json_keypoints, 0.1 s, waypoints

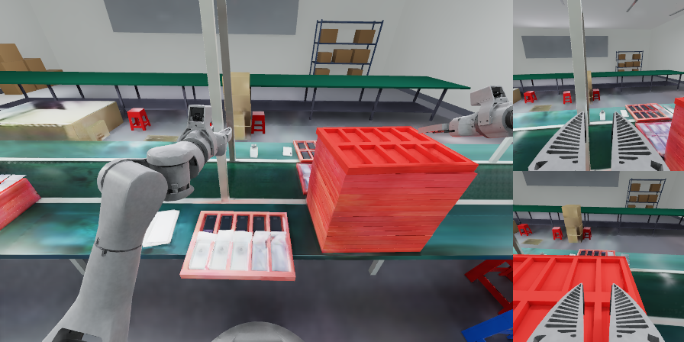R 590 -615 517, 87 5 -50, 6 -100 0, 47. L 517 131 542, 98 -11 -19, -11 -99 -2, 47. Base. Camera -109 25 806, 83 -2 -56, -1 -100 1
{"right": {"points": [486.6, -621.0, 576.7, 588.5, -581.5, 516.8, 592.5, -648.4, 516.9]}, "left": {"points": [400.2, 143.6, 565.0, 513.7, 97.5, 541.8, 521.1, 164.4, 543.1]}, "base": [0.0, 0.0, 0.000]}

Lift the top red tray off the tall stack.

{"right": {"points": [486.6, -621.1, 576.7, 588.5, -581.6, 516.7, 592.2, -649.7, 516.8]}, "left": {"points": [337.2, 95.5, 645.6, 447.7, 37.7, 645.1, 461.6, 104.4, 645.0]}, "base": [-0.2, 0.1, 0.000]}
